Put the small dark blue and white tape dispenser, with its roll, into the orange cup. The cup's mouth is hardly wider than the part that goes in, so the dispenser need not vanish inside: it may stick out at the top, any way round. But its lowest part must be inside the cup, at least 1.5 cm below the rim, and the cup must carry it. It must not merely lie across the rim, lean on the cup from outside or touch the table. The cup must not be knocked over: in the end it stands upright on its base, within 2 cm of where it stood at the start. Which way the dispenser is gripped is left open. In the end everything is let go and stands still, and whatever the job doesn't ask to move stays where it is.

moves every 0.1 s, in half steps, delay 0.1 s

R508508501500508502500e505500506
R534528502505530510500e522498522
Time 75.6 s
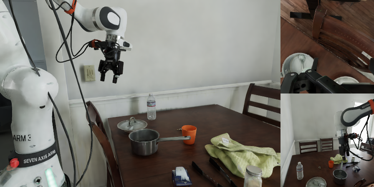C513 R460536464480596481424496564088e409439381

R578558500508564521500e549498543
R635594488513604531500e583500564
R693630462514640539500e619508576
R741660418513670543500e651518575
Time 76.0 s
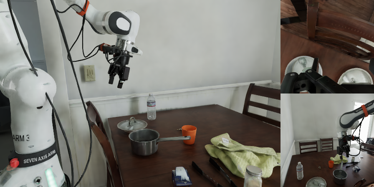C513 R470543464467594495449487585088e414439385

R682624429507626531500e620518554
R693638383501638530500e631528539
R698648338495656531500e639540520
R651608371494622523500e604532509
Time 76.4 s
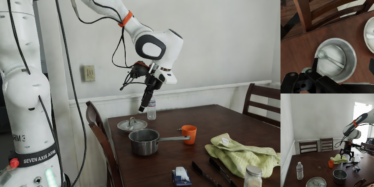C513 R502565448461587529525479595088e433442392

R652628305493634527500e618542490
R636638262489644527500e620550475
R600604319490610521500e590540478
R573608293490604521500e587546471
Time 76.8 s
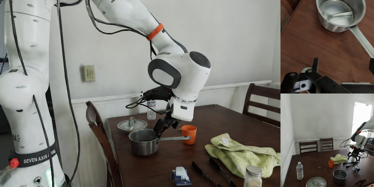C513 R524584417479585548582489556088e449447391

R553594311490594519500e575542468
R538574347490578515500e558536474
R524546405493550511500e538524482
R518520460497526506500
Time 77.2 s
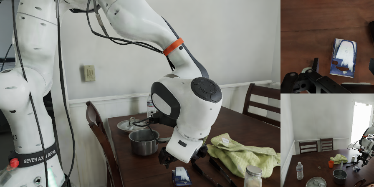C513 R530598388494586550599499515088e460453386

R518504496498512502500
R517496506500508500500
R515496506500506500500
R510498503
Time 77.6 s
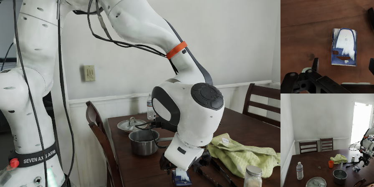C513 R531600385495587550600501508088e462454385

R508500501
R504500502
hold
hold
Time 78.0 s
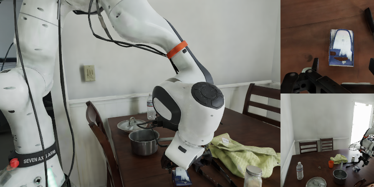C513 R532600386496587550600501506088e462454386

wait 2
R501518506500502500500
R503536512500506500500
R502552520500506500500
R500558522500506500500
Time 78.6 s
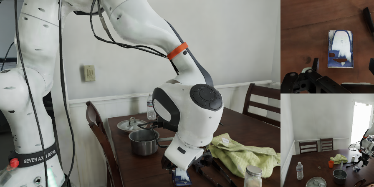C513 R533602387498587550600501503088e463455386

R499546514
R501540512
R505532510
R507524507
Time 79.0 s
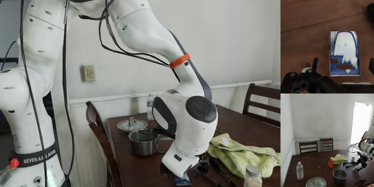C513 R532609390498587550600502500088e467458388

R505522508
R503520508
R503518508
R502514504
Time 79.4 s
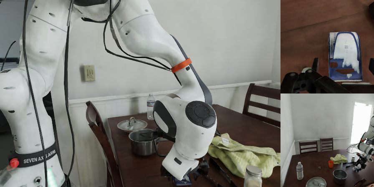C513 R532612392499587550600502500088e469460388

R502514504
R502514504
R500514504
R500510502
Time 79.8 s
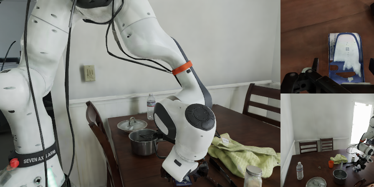C513 R532614393499587550600502500088e470461389

R502506500
hold
hold
hold
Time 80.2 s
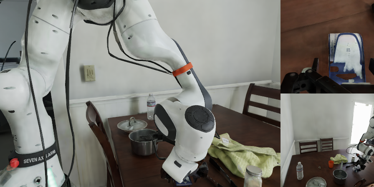C513 R533615393499587550600501501088e471462389

hold
hold
hold
hold
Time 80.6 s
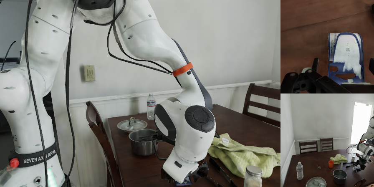C513 R533615393499587550600500502088e471462389

R500500498500500500460
R500500498500500500460
R500500498500500500460
R500500498500500500460
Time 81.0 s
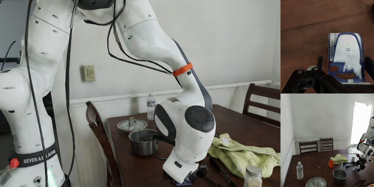C513 R533615393499587550600500502070e471462389

R500500500500500500460
R498500500500500500460
R498500500500500500460
R498500500500500500460
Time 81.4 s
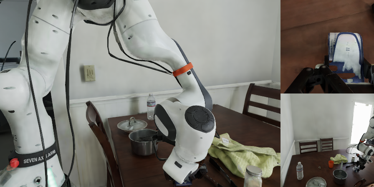C513 R533615393499587550600500502056e471462389

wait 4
R498476500
R498452500
R498410502492500501490
R499370506486500501490
R497338526478502500490
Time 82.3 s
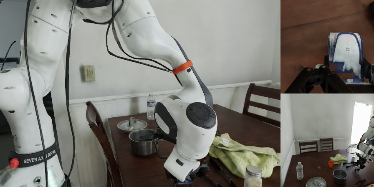C513 R534612392499588548600500502056e468460389

R495322545472502501490
R487364544478502500490
R489384566476502501490
R494402575470504501490
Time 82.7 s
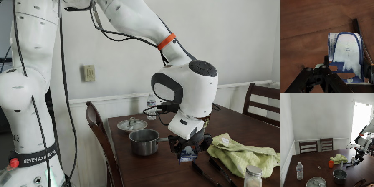C513 R538591397499593537600500503056e454450391

R503426582466504502490
R512442593468504499490
R518454593470502499490
R515470563478502498490
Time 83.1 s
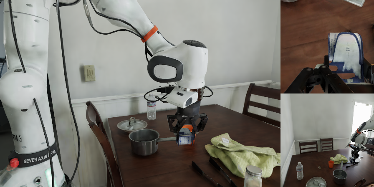C513 R539581409499597523600501503056e446446393

R522480560478504498490
R528486559476504499490
R534492573470504499490
R529496563476502501490
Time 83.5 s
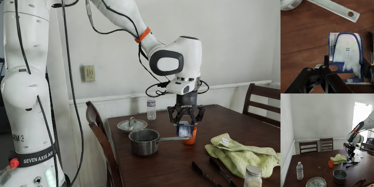C513 R542578419500599512600500502056e445446397

R529500569474502503490
R529502569472502505490
R536498577468502503490
R531498561474502503490
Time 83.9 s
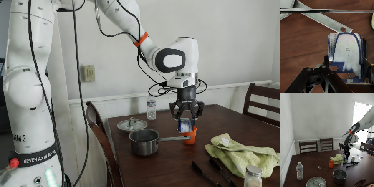C513 R546578430501600501600499503056e448449403

R531498567474504503490
R533500567472504503490
R538498574468504501490
R533496561474502501490
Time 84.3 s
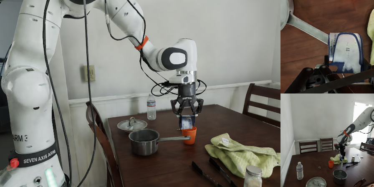C513 R549578441500600491600500502056e452454410

R535500567474502501490
R537500568472502501490
R542500576470504499490
R537500561474504499490
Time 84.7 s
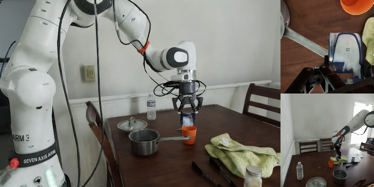C513 R553579452499598481600501503056e456460419

R535504561476502499490
R534504553478502498490
R533500549480502498490
R531498545482502498490
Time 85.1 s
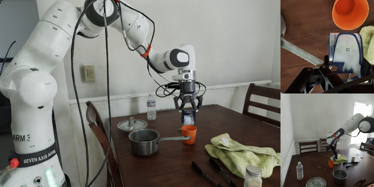C513 R556581461499596473600502503056e460469426

R524496534484504498490
R519496528486504497490
R516496522486502497490
R514494521488502497490
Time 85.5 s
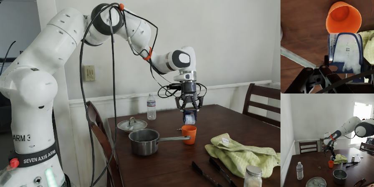C513 R559582467499595469600502502056e463475430

R512494521488502497490
R510492519488502497490
R508492519488502497490
R508492519488502497490
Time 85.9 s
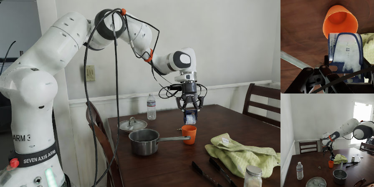C513 R561583469499594467600502503056e465479433

R505492514490504497490
R503490508492504497490
R502490504492502497490
R500486500492502497490
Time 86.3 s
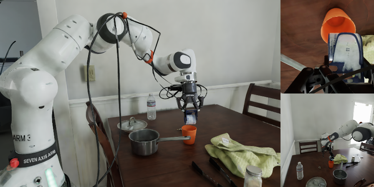C513 R562584471499594466600502502056e466482434

R500486500492502497490
R498486500492502497490
R498488502494502499490
R498494502
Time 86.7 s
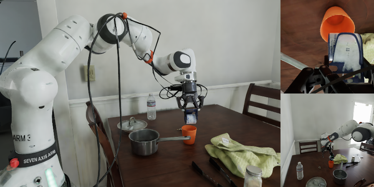C513 R562583471499593464600501502056e466483434

hold
hold
hold
hold
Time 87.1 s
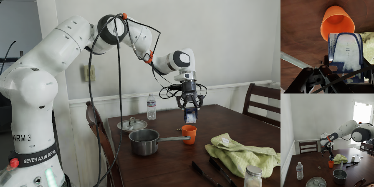C513 R562582471500593462600501501056e466483435

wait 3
R496518500
R494538501
R492540501
R494546503
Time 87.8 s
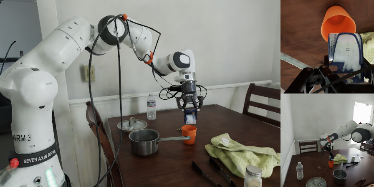C513 R561584471499592462600502501056e466484435

R498546504
R503542506
R503538506506500497490
R503534506506500497490
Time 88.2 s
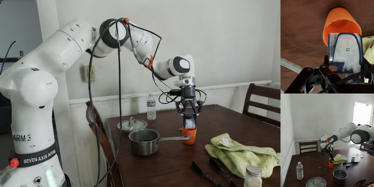C513 R560590471498592460600502501056e467487436

R501530506506500497490
R501524506506500497490
R501524506506500497490
R501524506506500497490
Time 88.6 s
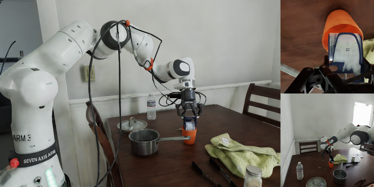C513 R561593471499592460600502501056e467488436

R501524506506500499490
R499520506506500499490
R501516508508500499490
R501512508508500497490
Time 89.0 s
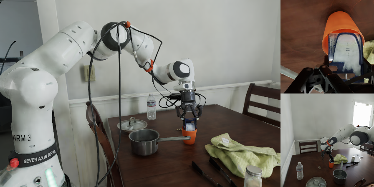C513 R560595470499592460600502501056e467489437

R501508508508500497490
R499508506508500499490
R499508506506500499490
R496508504
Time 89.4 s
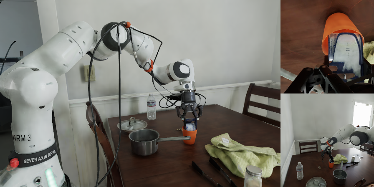C513 R561595471500592461600501502056e467489437

R494506503
R494504501
R494504501
R496504498
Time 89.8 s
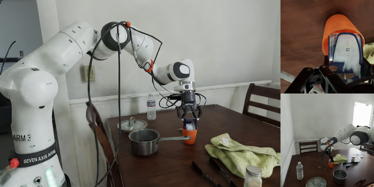C513 R561596472500593462600501501056e467489437

R496502498
hold
hold
R498502500500500502533
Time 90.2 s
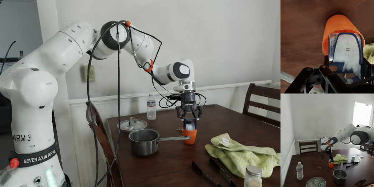C513 R561596472500593463600501501056e467488436

R498500500500500500533
R498500500500500500533
R500498500500498500525
R504492500500500500515
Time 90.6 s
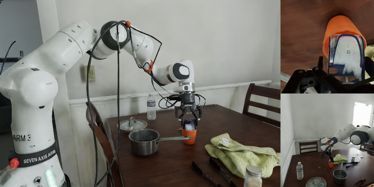C513 R560597471499593463600501501078e467488436

R506490501500500500506
R506490501
R504490502
R504492500
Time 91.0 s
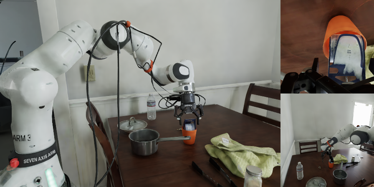C513 R560597471499593463600501501088e467488436

R504494500
R502498498
hold
hold
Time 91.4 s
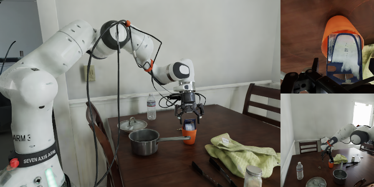C513 R561596472500593464600501501088e467488436

R498482502
R499464508
R500436516
R500414520
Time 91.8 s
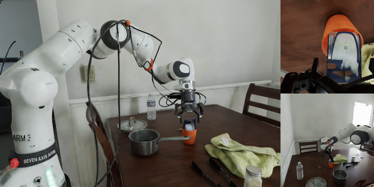C513 R561594472499593463600501501088e467487436

R498406522
R496406521
R496438515
R495468507
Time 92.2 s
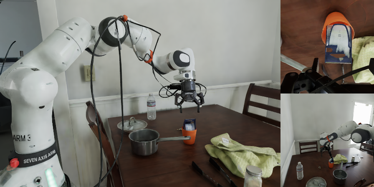C513 R561580475499593464600502501088e466485435

R496494502
R496506498
R498506498
R498506498
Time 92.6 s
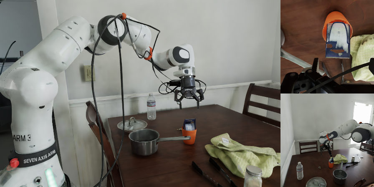C513 R561577476499593464600502501088e465484435

R498506498
R498508500
R500506500
R500504500
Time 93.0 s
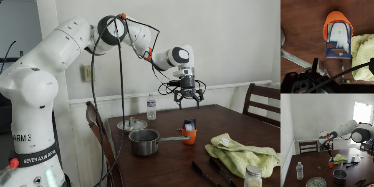C513 R561578476499593463600502501088e465484435

hold
hold
hold
hold
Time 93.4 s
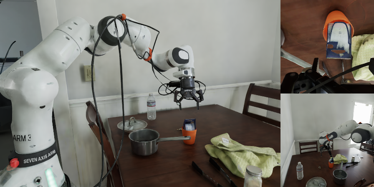C513 R561578476499593463600502501088e465484436

hold
hold
hold
hold
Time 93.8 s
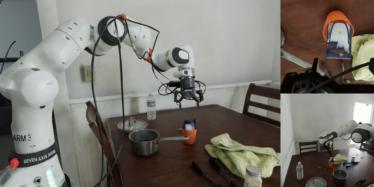C513 R561578476499593463600502501088e465484436

hold
hold
hold
hold
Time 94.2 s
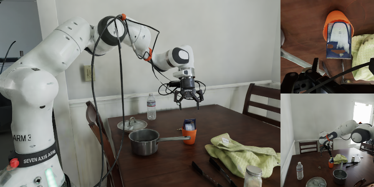C513 R561578476499593463600502501088e465484436

hold
hold
hold
hold
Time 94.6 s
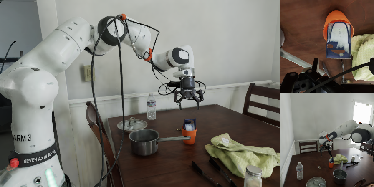C513 R561578476499593463600502501088e465484436

done
